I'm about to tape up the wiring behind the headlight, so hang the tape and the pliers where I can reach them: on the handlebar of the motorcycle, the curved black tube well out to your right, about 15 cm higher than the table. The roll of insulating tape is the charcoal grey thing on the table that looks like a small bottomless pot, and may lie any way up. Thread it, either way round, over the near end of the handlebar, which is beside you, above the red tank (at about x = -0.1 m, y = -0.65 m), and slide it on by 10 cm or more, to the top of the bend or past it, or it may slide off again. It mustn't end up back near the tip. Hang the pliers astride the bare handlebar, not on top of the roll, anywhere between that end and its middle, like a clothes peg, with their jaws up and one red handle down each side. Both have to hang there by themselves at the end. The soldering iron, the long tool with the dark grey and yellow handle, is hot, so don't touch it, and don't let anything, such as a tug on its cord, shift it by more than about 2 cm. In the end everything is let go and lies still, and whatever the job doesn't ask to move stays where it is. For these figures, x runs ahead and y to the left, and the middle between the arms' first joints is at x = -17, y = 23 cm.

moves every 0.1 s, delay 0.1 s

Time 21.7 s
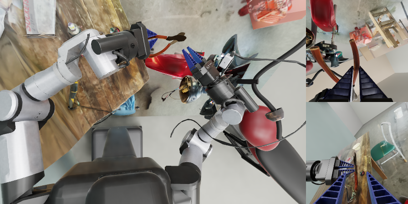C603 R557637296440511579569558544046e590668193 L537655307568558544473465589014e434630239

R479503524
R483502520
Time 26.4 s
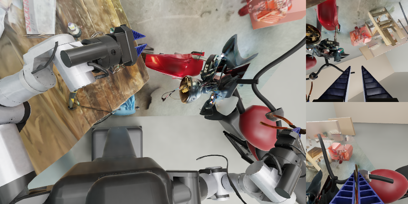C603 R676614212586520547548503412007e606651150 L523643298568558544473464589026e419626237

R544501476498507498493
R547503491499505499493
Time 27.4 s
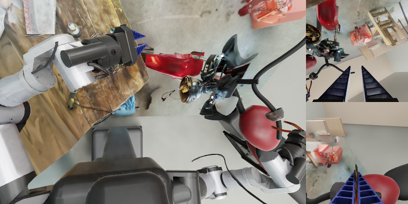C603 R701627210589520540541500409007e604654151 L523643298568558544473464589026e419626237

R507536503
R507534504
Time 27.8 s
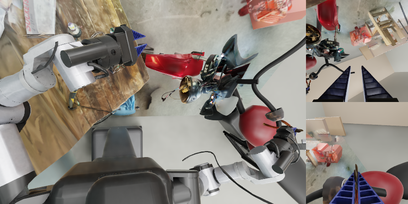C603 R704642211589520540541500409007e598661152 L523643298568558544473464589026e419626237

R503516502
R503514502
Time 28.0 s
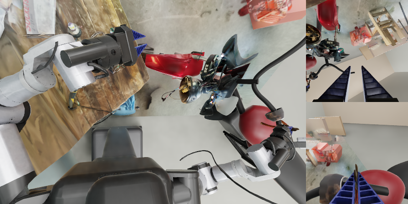C603 R705646212589520540541500409007e597663152 L523643298568558544473464589026e419626237

R503512502
R503513502
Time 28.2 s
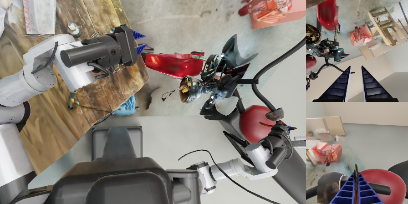C603 R706647212590519540541500409008e596663152 L523643298568558544473464589026e419626237

R501510501
R500507500
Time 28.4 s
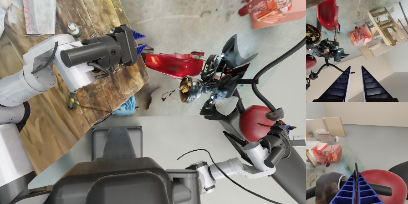C603 R706648212590518541541500409007e596664153 L523643298568558544473464589026e419626237

R500506500
R500506500
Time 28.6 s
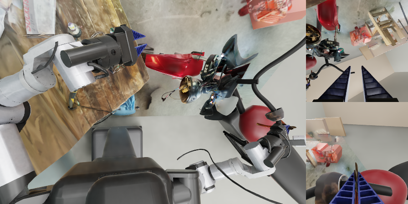C603 R706648212590518541541500409007e596664153 L523643298568558544473464589026e419626237

R500506500
R499506500
R499506500
R500506500
R500506500500500501524
R499506500500500501524
R499503500500500501518
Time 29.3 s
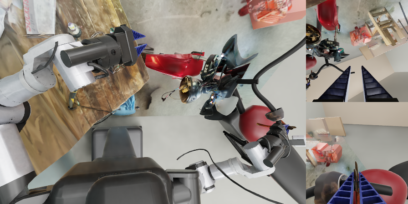C603 R706650212589519540541500409027e595664153 L523643298568558544473464589026e419626237

hold
R500498500
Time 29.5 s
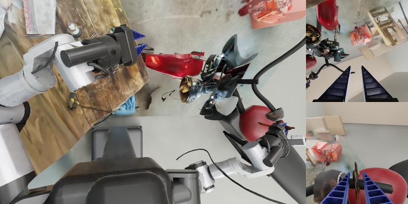C603 R706650212589520540541500409030e595664153 L523643298568558544473464589026e419626237

hold
hold
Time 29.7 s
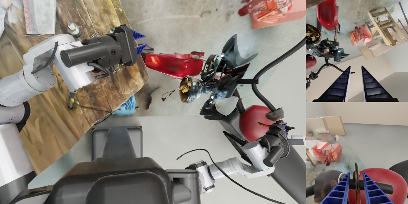C603 R706650212589520541541500409030e595664153 L523643298568558544473464589026e419626237

R492498496
R485496493
R476494488
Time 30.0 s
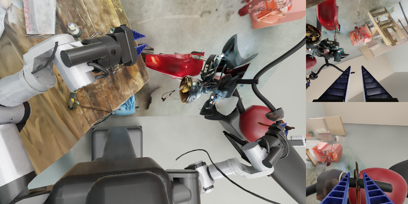C603 R704649211589519541541501409030e594665152 L523643298568558544473464589026e419626237

R470493486
R469492486
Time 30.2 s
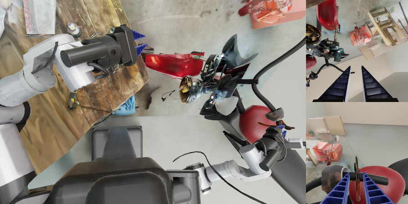C603 R697648208589520541541501409030e590667148 L523643298568558544473464589026e419626237

R469492486
R476494488
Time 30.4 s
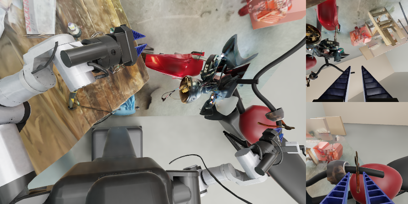C603 R692647206589520541541501409030e587668146 L523643298568558544473464589026e419626237

R483495491
R491498496
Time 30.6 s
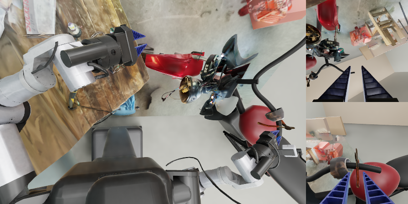C603 R687646204589519541541501409030e584668144 L523643298568558544473464589026e419626237

R497499498
hold
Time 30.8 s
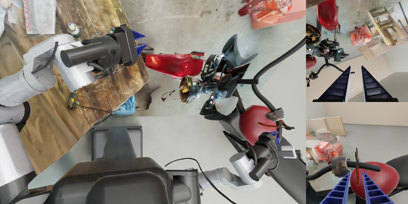C603 R686645203589519541541501409030e584669143 L523643298568558544473464589026e419626237

hold
hold
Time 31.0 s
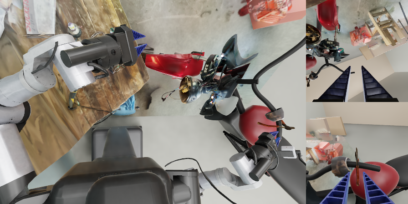C603 R686645203589519541541501409030e584669143 L523643298568558544473464589026e419626237

hold
hold
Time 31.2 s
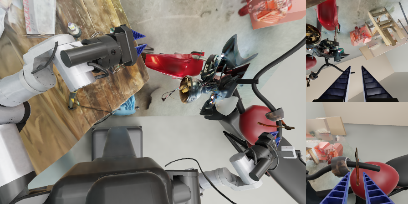C603 R686645203589519541541501409030e584669143 L523643298568558544473464589026e419626237

hold
hold
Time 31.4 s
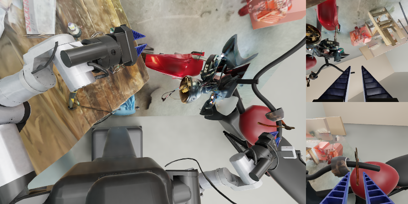C603 R686645203589519541541501409030e584668143 L523643298568558544473464589026e419626237

hold
hold
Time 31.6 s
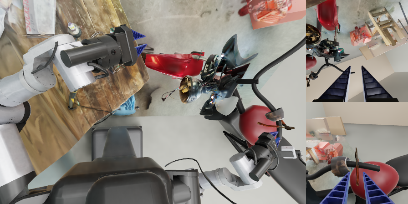C603 R686645203589519541541501409030e584668143 L523643298568558544473464589026e419626237

hold
hold
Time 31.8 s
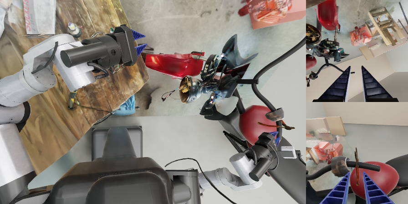C603 R686645203589519541541501409030e584668143 L523643298568558544473464589026e419626237

hold
hold
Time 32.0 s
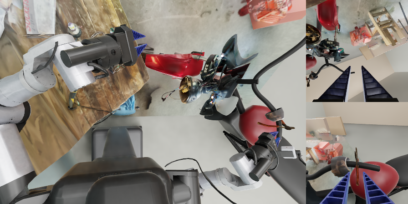C603 R686645203589519541541501409030e584668143 L523643298568558544473464589026e419626237

done
